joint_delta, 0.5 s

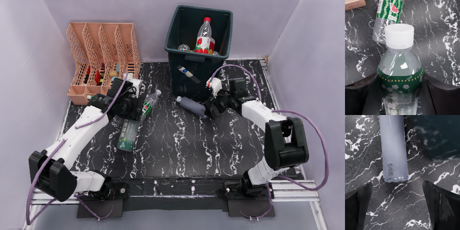R joints 10 91 54 -11 -31 -31, 371 -166 105, 48 61 -63, 80 -59 4, 82. L joints -25 75 66 -47 -1 -9, 279 175 184, 53 -22 -82, -27 -96 8, 50. Camera -178 13 947, 51 0 -86, 0 -100 0

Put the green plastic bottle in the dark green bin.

R502527487512485504501 L447561778603521479457
